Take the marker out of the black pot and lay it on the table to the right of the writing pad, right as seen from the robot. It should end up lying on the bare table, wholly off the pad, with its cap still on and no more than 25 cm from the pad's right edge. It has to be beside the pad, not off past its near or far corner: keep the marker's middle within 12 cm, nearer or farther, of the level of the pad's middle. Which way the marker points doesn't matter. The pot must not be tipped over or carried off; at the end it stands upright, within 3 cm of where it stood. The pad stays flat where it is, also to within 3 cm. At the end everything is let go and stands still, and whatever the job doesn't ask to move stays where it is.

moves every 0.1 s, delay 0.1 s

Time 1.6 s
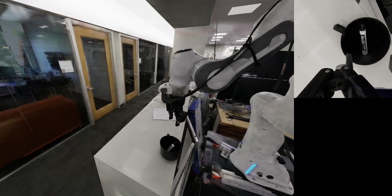C523 R536583361504600507540504409055e638465333

R496526496496489502500
R496521496496492502500
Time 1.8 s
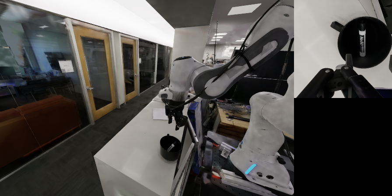C523 R536589361503600505547503412055e635465334

R496517497496493503500
R496516497497494503500
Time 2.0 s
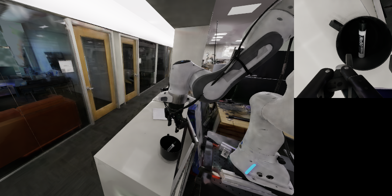C523 R535592361503600504550502413055e633465335

R497515498497494502500
R498513497497495502500
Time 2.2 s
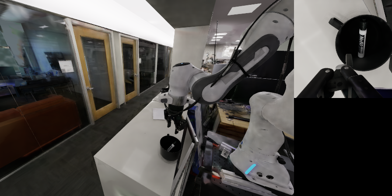C523 R535594360502600503552501415055e632465336

R497511497497496502500
R497510498498496502500
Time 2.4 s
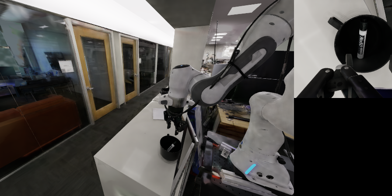C523 R535596360502600502554501416055e630465336

R497510498498496502500
R498510498498496502500
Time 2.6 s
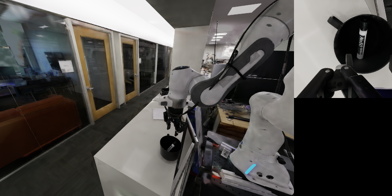C523 R535597360502600502555500417055e629465337

R498508498498497502500
R498505498498498502500
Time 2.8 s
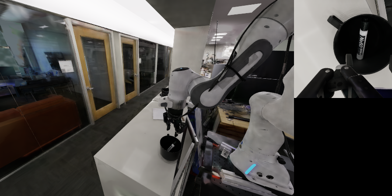C523 R535599360502600502557500418055e628465337

R498502499
R498500499
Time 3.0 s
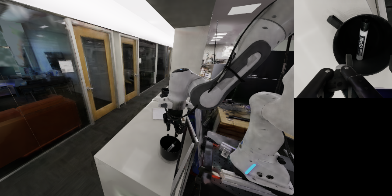C523 R535600360502600501557500418055e628465337

R498500499
R498500498
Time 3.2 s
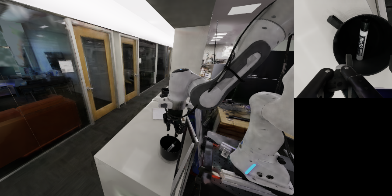C523 R535600360502600501557500418055e628465337

R498500498
hold
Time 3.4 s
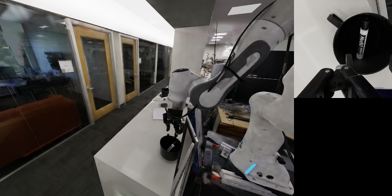C523 R535600360501600500558500418055e628465337

hold
hold
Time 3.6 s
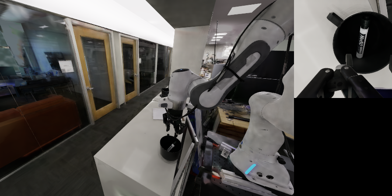C523 R534600360500600500558500418055e628465338

hold
hold
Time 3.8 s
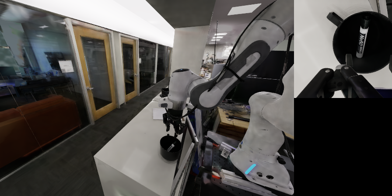C523 R534600360500600500558500419055e628465338

R501503500501501498478
R501507500503501497478
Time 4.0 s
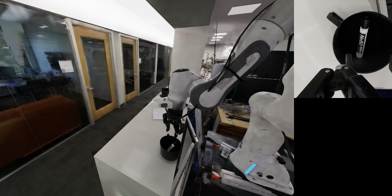C523 R534600360500600500558500419054e628465338

R500517499506502492481
R500527499510502487491
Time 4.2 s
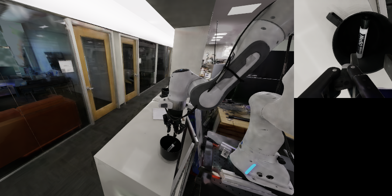C523 R535601360501600500558500419037e627465338

R499538499512503483500
R497544500513504480500
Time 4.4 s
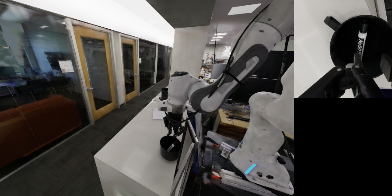C523 R536604359506600504558500418033e623465338

R496546503511504483500
R496543506509504486500
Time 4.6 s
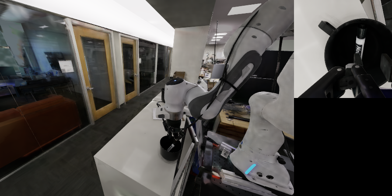C523 R537612358516598511557500418033e614467340

R496534507507503490500
R497527508505503493500
